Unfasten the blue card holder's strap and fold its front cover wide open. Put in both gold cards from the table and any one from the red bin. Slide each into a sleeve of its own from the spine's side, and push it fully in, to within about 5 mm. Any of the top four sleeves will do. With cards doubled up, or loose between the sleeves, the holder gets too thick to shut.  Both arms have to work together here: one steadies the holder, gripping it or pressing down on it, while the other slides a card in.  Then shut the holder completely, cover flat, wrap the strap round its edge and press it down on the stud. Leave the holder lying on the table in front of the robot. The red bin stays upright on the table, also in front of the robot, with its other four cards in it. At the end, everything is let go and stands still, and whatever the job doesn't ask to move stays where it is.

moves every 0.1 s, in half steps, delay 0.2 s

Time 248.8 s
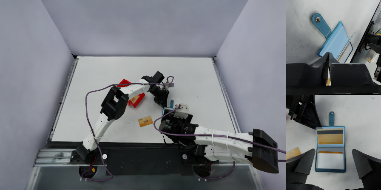C559 R548693327514552584598505480094 L541710348569566470545429447000

R571472482468496493500 L487466464502498505500
R542480483476490494500 L487458460
R513494484482486490500 L487450460
R500504489487488490500 L484448456506498501500
R498500495492492492500 L487446460508498497500
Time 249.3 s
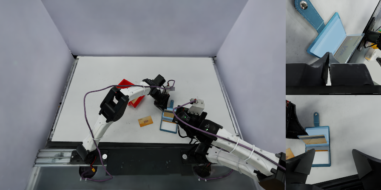C559 R560688325516562577597504477094 L539711340566568468548429449000

R498494499495496496500 L494442467509498493500
R498494499 L497440477508496491500
R497492501 L500440485509496489500
R497494501 L499442491509496489500
L498444495509496489500
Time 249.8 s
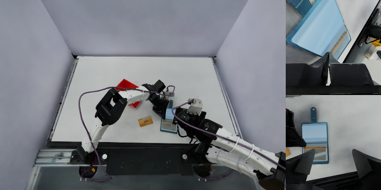C559 R560689324516565575598500480094 L536710331564570467550430449000

L498446495509498489500
L499446493508498491500
L499446493508498491500
L501446498508498491500
L501446503508498491500
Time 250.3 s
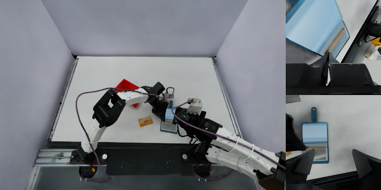C559 R560688324515565575598500480094 L536710328564570468550430449000

L503446508509498489500
L501448509508498491500
L501448509508498491500
L501448509508498491500
L501452507508498491500
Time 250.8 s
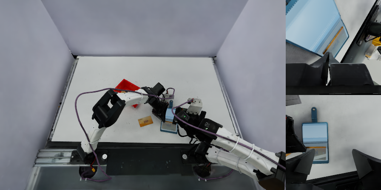C559 R560688324515565575598500480094 L536710327564570468550430448000

L499464506505498493500
L499482506
L498502504
L498510499
L498510499
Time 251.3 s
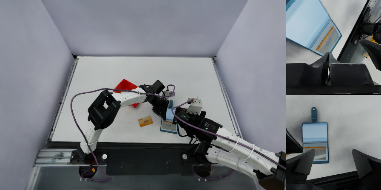C559 R560688324515565575598500480094 L536702328567568471547430445000

L498510499
L498510499
L498508499
L498508499
L498508499
L498508499
L498508499
L498508499
L498508499
L498508499
L500506500
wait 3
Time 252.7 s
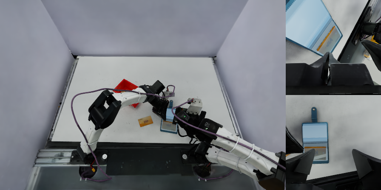C559 R560688324515565575598500480094 L536703327567568471547430446000

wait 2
L502494531501496498500
L502492562500494500500
L502490571501492498500
R470504498500492500500 L503490580501494498500
R438506497500482500500 L499490567
R416510497500476500500 L506492561
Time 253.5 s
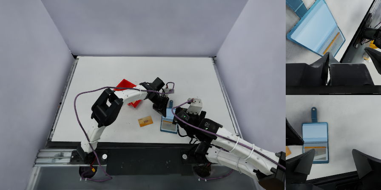C559 R560688324515565575598500480094 L537704337568569474551430449000

R408508497503476503500 L505498559
R407506499504478506500 L504500556
R409502500506478507500 L503500554
R403500502508478508500 L499494532499506497500
R402502501506476507500 L495488511497506497500
